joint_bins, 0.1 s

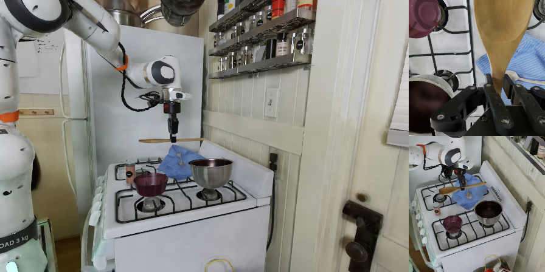R joints 16 2 -2 -115 -5 115 36, 543 113 179, -1 -8 -100, 36 93 -8, 21. Camera 76 -655 358, 63 75 -18, 77 -64 3

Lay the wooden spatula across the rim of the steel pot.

123 131 124 132 127 127 119 1
